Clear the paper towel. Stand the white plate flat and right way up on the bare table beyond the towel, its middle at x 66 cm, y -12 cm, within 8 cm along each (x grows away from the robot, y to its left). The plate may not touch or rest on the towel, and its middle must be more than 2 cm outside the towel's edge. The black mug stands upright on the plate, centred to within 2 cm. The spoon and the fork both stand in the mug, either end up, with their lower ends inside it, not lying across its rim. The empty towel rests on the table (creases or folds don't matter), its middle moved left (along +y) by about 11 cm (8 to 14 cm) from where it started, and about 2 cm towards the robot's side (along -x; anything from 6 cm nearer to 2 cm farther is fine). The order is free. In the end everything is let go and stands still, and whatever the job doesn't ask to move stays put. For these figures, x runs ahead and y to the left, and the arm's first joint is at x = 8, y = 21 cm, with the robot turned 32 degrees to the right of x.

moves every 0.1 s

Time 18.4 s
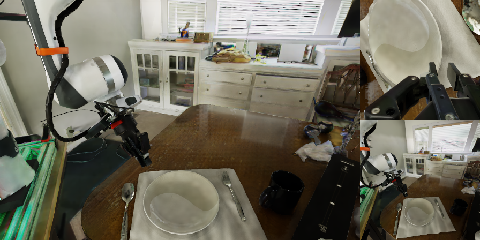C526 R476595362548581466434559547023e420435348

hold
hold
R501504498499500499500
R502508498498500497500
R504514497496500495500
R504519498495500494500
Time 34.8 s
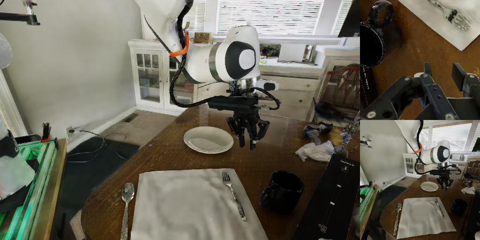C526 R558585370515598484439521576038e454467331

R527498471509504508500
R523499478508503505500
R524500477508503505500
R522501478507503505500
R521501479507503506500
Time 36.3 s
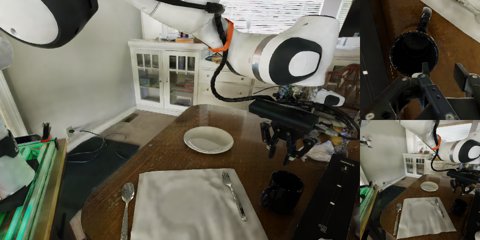C526 R572582350500600498442502582041e459481325

R507502497503502501500
R505502499
R504502500
R504502501
R503502500
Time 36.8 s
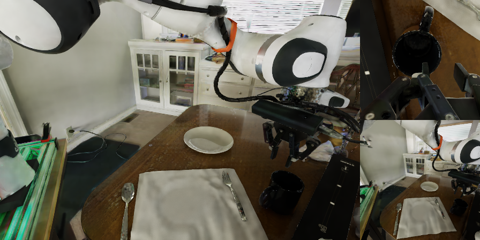C526 R573582350500600499443501582041e460483325

R503502500
R502502500
R502501500
hold
hold
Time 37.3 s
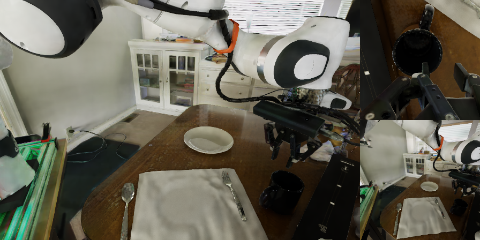C526 R573583350500600500444499583041e460484325

hold
hold
R498503500
R497506500
R495510500
R494513500
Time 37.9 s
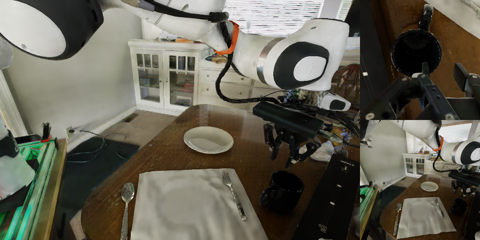C526 R573584350499600501444499583041e460485325

R493518500
R493522500
R495525499
R496525497
R498523496498500498500
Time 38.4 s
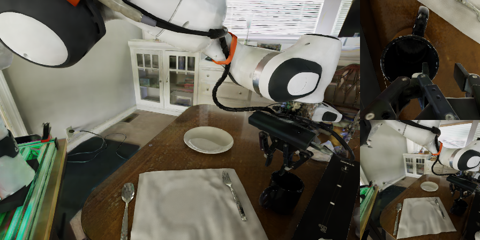C526 R571591351497600502444497583041e461487324

R499518496498500497500
R500514496498500497500
R501512496497500497500
R501511496497500497500
R501512496497500497500
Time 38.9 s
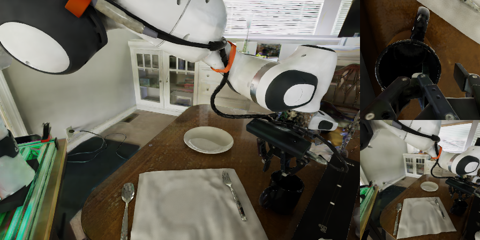C526 R571596351497600503444496583041e462490324

R501512496497500497500
R501510495497500497500
R502507495497500497500
R502504495497500497500
R502503495497500497500
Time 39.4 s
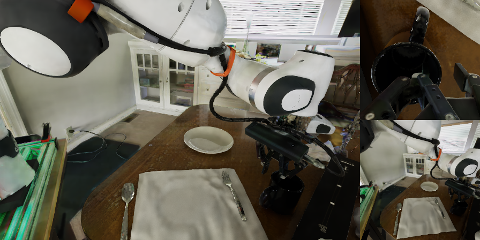C526 R570598351497600503444496583041e462491324

R502502495497500497500
R502502495497500497500
R501502495497500498500
R499501496
R498500498
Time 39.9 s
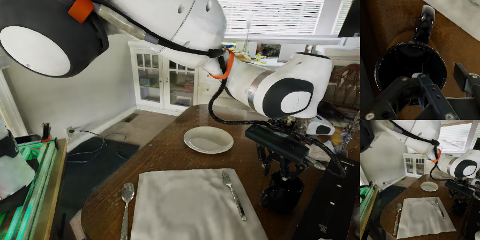C526 R571599350499600501443499582041e462491324

R498498499
R498497499
R499496499
R499496498
R499498499
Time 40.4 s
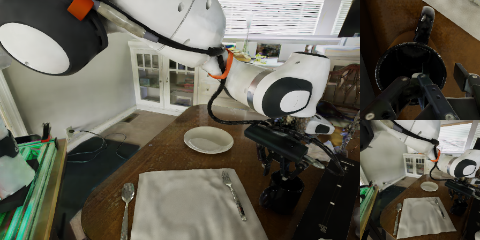C526 R571599350500600500444500583041e462490324

hold
hold
hold
R499500500500500500460
R500500500500500500460
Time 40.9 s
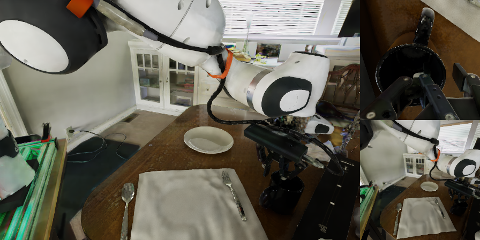C526 R571599350500600500444500583033e462490324

R500500500500500500463
R500500500500500500472
R500500500500500500482
R500500500500500500491
R500500501500500500493
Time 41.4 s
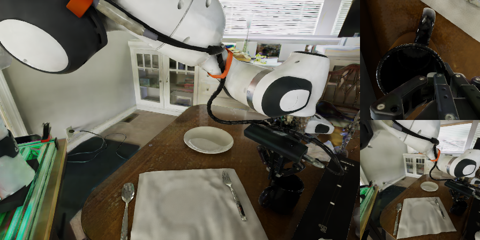C526 R571599350500600500444500583007e461489325

R500500501500500500493
R500500501500500500493
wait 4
R501489501
R501478500
R502466500
R502457500
R500463501
R497473502
